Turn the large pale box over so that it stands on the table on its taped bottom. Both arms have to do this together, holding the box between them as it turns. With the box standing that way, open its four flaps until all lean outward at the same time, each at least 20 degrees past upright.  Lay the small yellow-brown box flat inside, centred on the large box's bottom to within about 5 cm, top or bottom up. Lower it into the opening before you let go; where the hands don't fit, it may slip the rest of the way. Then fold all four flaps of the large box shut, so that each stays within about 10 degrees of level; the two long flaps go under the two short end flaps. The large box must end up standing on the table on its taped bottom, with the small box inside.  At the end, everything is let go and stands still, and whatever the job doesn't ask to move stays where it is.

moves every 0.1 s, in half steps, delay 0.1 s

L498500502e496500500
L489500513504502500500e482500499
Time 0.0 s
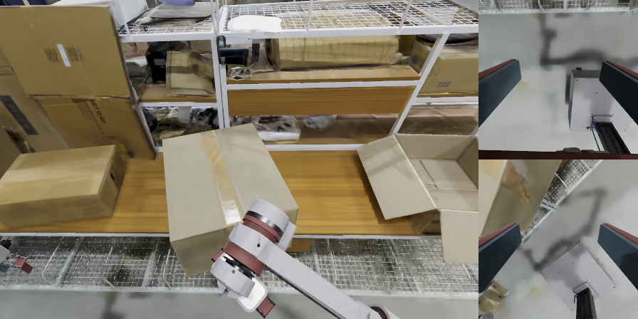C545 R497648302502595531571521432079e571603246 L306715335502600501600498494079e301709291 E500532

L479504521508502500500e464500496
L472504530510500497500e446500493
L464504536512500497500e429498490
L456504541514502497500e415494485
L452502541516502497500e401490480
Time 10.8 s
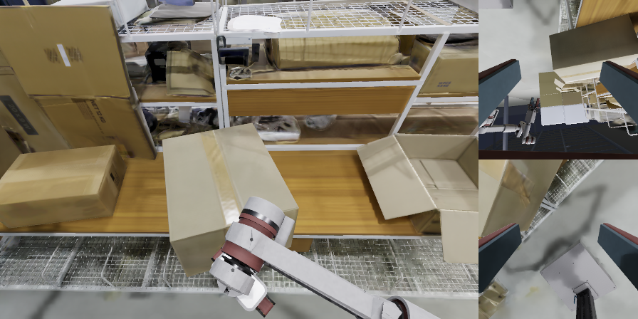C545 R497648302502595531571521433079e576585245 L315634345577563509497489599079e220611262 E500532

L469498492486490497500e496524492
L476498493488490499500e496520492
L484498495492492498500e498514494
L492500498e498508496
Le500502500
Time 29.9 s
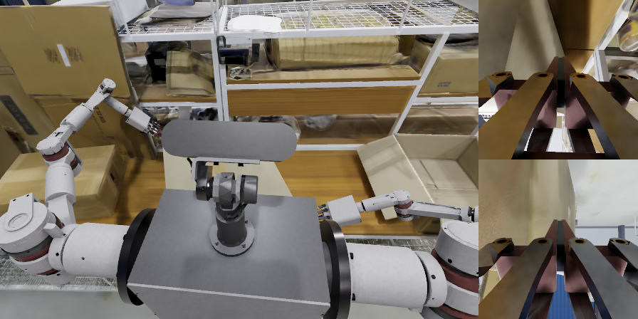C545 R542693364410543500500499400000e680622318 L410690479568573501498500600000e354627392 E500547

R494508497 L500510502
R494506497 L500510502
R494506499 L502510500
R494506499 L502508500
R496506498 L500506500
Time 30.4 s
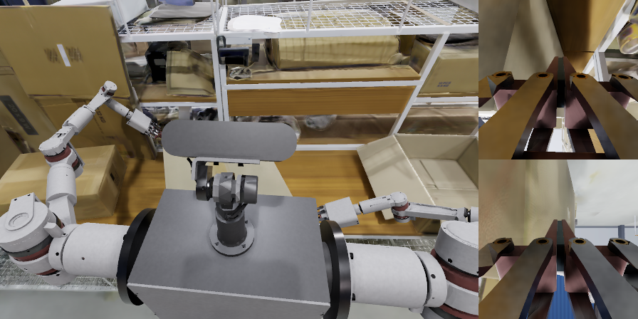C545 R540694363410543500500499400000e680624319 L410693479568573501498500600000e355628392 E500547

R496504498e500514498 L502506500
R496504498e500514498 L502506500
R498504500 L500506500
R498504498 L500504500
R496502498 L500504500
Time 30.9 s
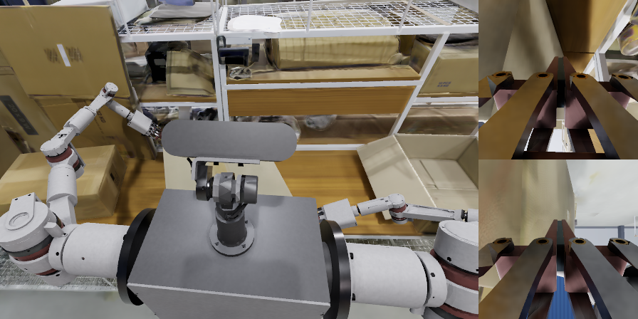C545 R540696363410543500500499400000e680626319 L411695479568573501498500600000e355629392 E500547

R496502498 L500504500
R498502500 L500504502
R498504500 L502506502
R496504498 L502504500
R498502498 L500504500
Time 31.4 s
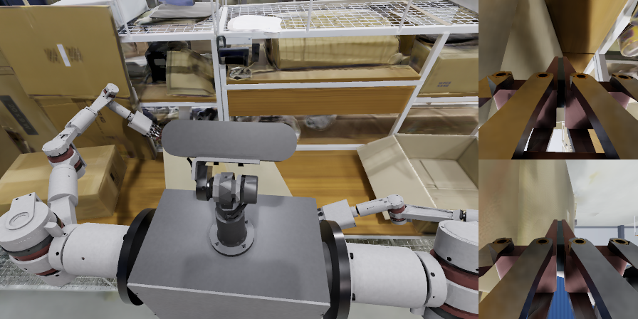C545 R539697362410543500500499400000e679626320 L411696480568573501498500600000e356629393 E500547

R498502498 L500504500
R496504498 L500504500
R496504500 L500504500
hold
hold
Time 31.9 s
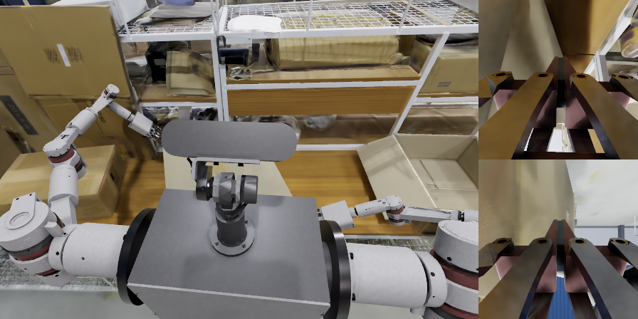C545 R538697362409543499500499400000e679627320 L411697480568573501498500600000e356630392 E500547

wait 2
R498506504 L505508491
R495514511 L508514483
R495516513 L510516479
R495518511500502502500 L508518479500502500500
R493516511 L506518481
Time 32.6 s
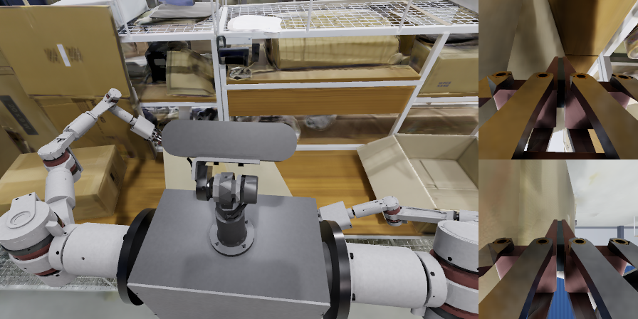C545 R537701363410543499500500400000e678629322 L413700476568573501499500600000e352631390 E500547

R495508509 L505510485
R497500508 L503502490
R497500508 L501498492
R497500508 L501498490
R499500508 L501500490
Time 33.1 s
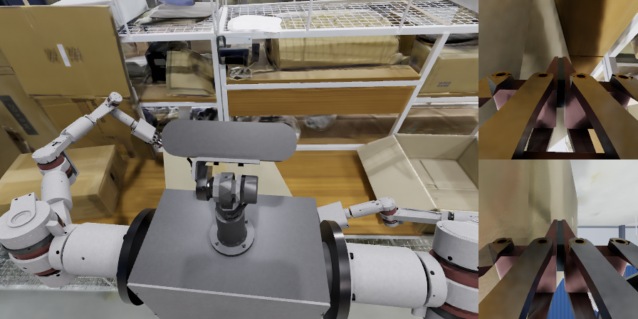C545 R536703366409542500500500400000e677632324 L414702473568573501500499600000e348632387 E500547

R499498510 L501500492
R506498516500496498500 L494500484498496500500
R512500521500492496500 L488500479500492498500
R510500517 L490500485
R510498517502496498500 L488500485500494498500
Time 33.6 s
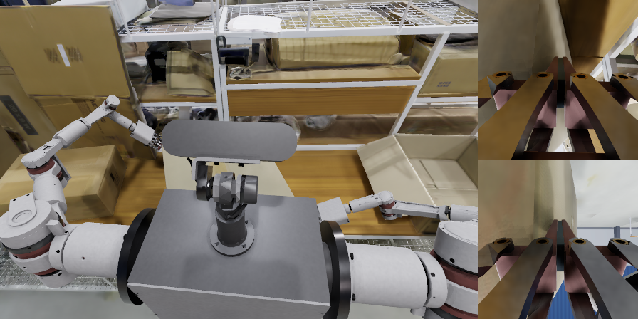C545 R537703368410543497504499400000e676631326 L413702470569573503496499600000e342633383 E500547

R514498521500492496500 L486500481500492498500
R510500517500494498500 L488500483
R510498519502494498500e495504509 L490500485500494498500
R514498521500492496500 L488500481500490498500
R510498517 L490500483
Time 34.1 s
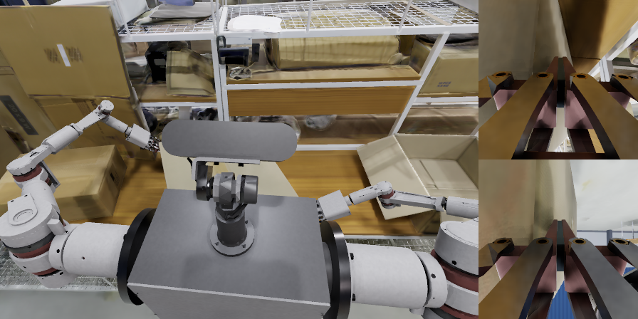C545 R541703372412546491510499401000e675630330 L411702467569572508490499599000e335633377 E500547

R510500519502496498500 L490500483500496498500
R514498521502492496500 L490500481500492498500
R510498517500494498500 L494502483
R510498519500494498500 L492500483500496498500
R512500523502492496500 L490500481500492498500
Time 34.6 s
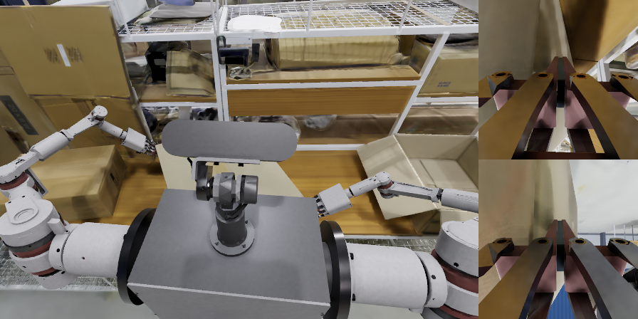C545 R544703376413548486516499401000e673630333 L408702462570571512484500599000e329634370 E500547

R510498517 L492500485500494498500
R510498517500496498500 L494500483502494498500
R514500521500492498500 L492500479500492498500
R508498517502494498500 L492500483
R508498519502500498500 L492500485500500498500
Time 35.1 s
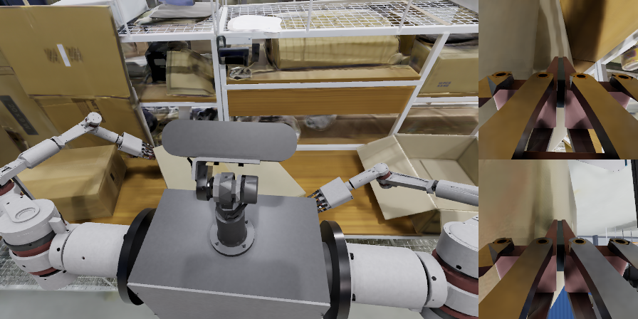C545 R547703381416550481522499402000e671629337 L406702458570569516478500597000e323634363 E500547

R514498523500504496500 L494500481502504498500
R510498517 L496500484
R510498517502504498500 L497500486500504498500
R514500523502506498500 L496500480500506496500
R510500517 L496500484
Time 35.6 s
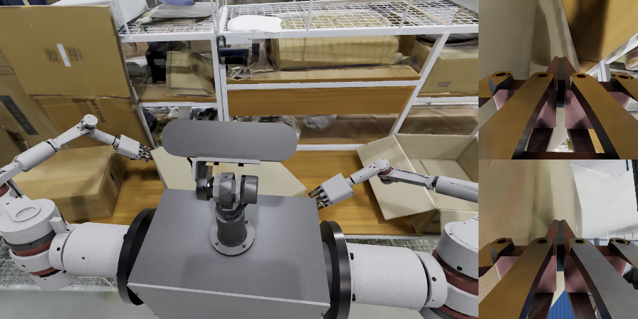C545 R550703385417552483520499402000e670628338 L404702454572568515480500598000e322634360 E500547

R510498517500504498500 L496500484500504498500
R514498521500504496500 L494500481500506498500
R510500517 L497500486
R510498517502506498500 L499500486500504498500
R512498523502510496500 L498500478502508498500
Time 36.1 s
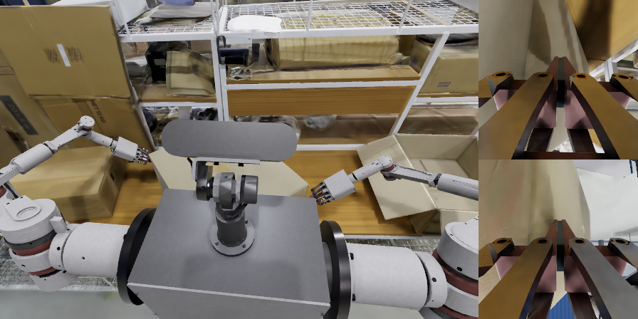C545 R553703390417554486516499401000e671627338 L403702450574566512484500599000e320634358 E500547

R510498517500506498500 L498500484
R510500517500506498500 L499500486500504498500
R512500523500510496500 L498500480500508498500
R510498517500506498500 L498500484
R510498517500506498500 L500498484500504498500
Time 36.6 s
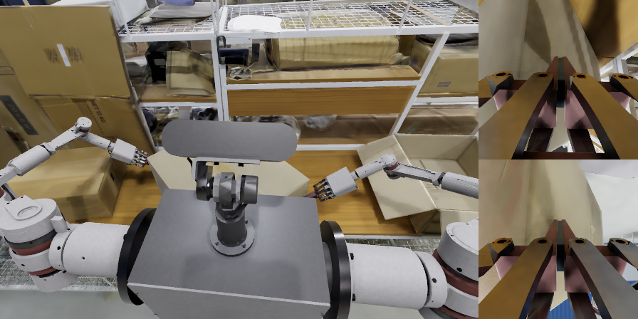C545 R555703395418557492509499400000e672625337 L403702445575565508490500600000e320635356 E500547

R513498525500508496500 L500498480500508498500
R510498517500506498500 L499500486
R510498517502506498500 L501500486500504498500
R512500523502508496500 L502500480500506496500
R508498519500508498500 L502500484
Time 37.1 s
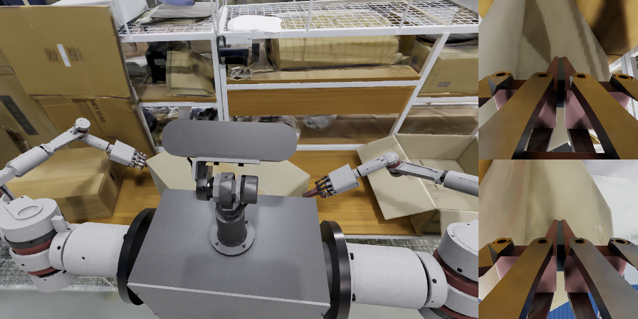C545 R558703400419559497503499400000e672624337 L403702441577564504495500600000e319635355 E500547

R508498517500508498500 L504500483500506498500
R512500523500508498500 L504500479500508498500
R508498517500506498500 L502500484
R508500519500508498500 L502500484500506498500
R512498523500508496500 L502500478500508498500
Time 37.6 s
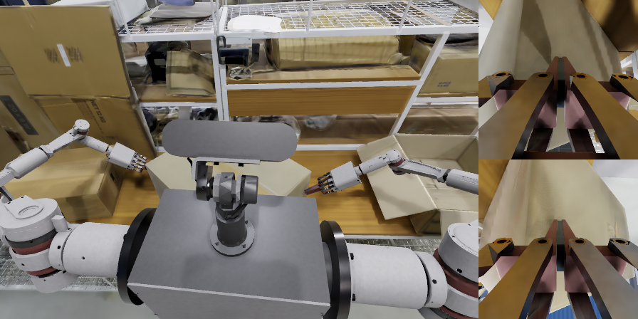C545 R561703405420560503496499400000e672622336 L403702437578562500500500600000e319635354 E500547

R510498517500506498500 L502500484
R508498519500506500500 L504500483500506500500
R510500523500508500500 L506500479500508500500
R508500519500508500500 L506500483
R508500517500508500500 L506500485500504500500
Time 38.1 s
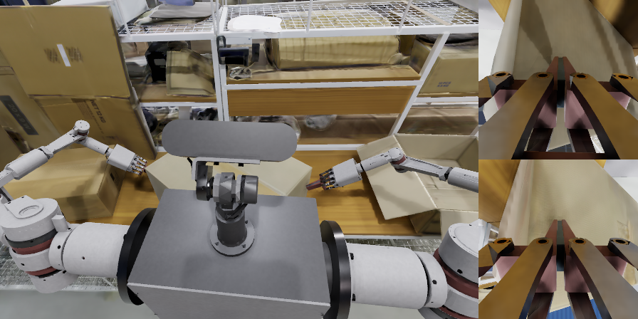C545 R564702411422562508489500401000e672622336 L404702432578562495506500600000e318636354 E500547

R508498521500508500500 L506500481500506500500
R508498519 L506498483
R508500517500506500500 L505500485500504500500
R506500515500506500500 L505500485500506500500
R506498515500506500500 L505498487
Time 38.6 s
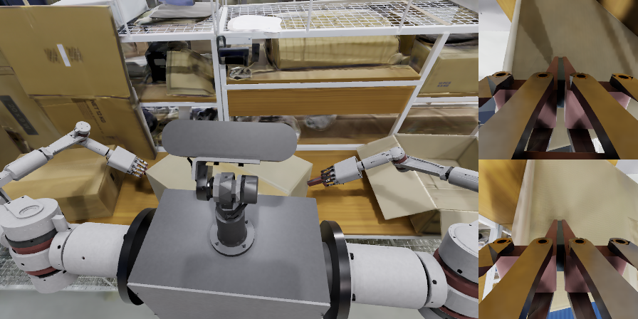C545 R566702416422562513483500401000e672622336 L406702428578562492510500599000e318636353 E500547

R508498515 L505500487500504500500
R505500514500504500500 L505500487
R503500512500506500500 L505500489500504500500
R503500510 L505500489
R503498510500504500500 L505498493500504500500
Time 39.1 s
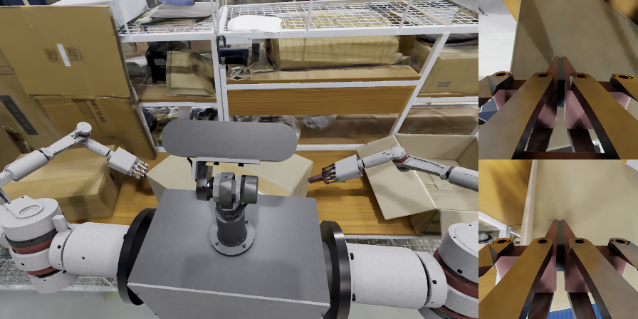C545 R567702420423562517479500402000e672622336 L407702425578562489514500599000e318636352 E500547

R503498508 L505498491
R503500508 L505500493
R503500506500502500500 L503500494
R500500504 L504500496500502500500
R503498506500502500500 L502500496
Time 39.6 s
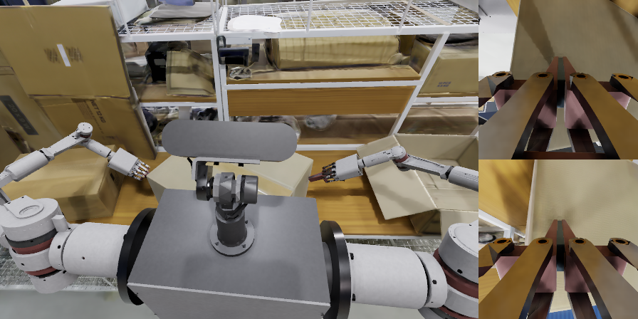C545 R568703422424562519476500403000e672622336 L408702423577562488516500599000e318636352 E500547

R503498506 L502498496
R501500506498502500500 L504500496
R501500506 L504500496500502500500
R500500504500502500500 L503500494
R502500504 L504500496
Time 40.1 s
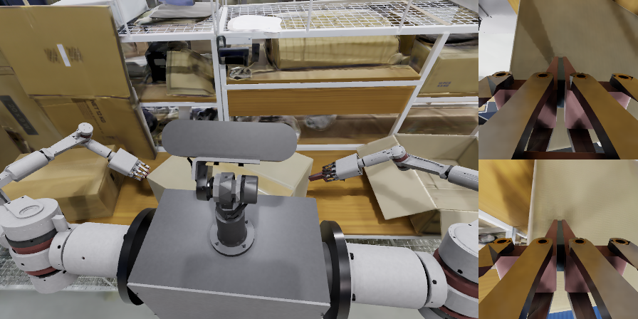C545 R569703423424562520475500403000e672622337 L408702422577562487517500599000e318636352 E500547

R502498504500502500500 L504498496500502500500
R502498504 L502498496
R503500506500502500500 L502500496
R501500506 L502500496498502500500
R500500504500502500500 L504500496
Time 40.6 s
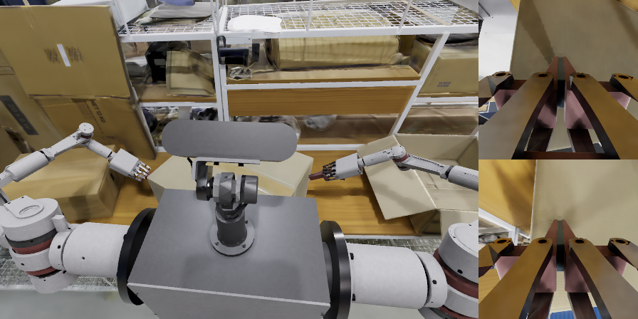C545 R569703424424562521473500404000e672622337 L409702421577562486518500598000e318636352 E500547

R500498504 L504498498
hold
hold
hold
hold
R505500512500506500500 L505500489500504500500
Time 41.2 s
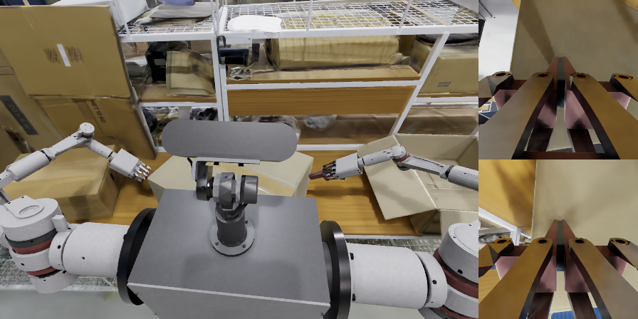C545 R569703425424562522472500404000e672622337 L409702420577562485519500598000e318636353 E500547

R510500523500510500500 L512500481500508500500
R506500517500506500500 L508500485
R506500519500506500500 L510500483500504500500
R509498525500510500500 L516500478502506498500
R506498517500506500500 L512500485
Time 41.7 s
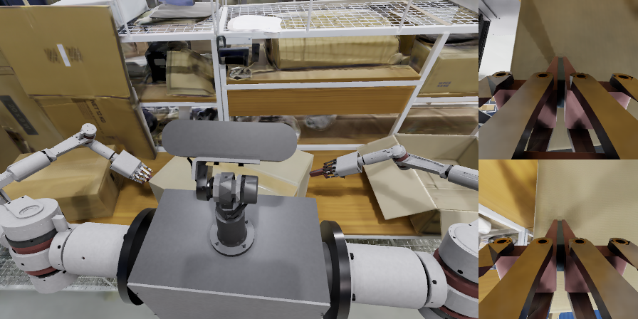C545 R571703430426562527466500406000e672622337 L412702416576562481524500597000e318636353 E500547

R506500517500506500500 L510500485500506500500
R506500523500510500500 L516500480498508500500
R504500518500506500500 L512500485
R504498518500506500500 L512498485500504500500
R509498525500510500500 L516498480500506500500
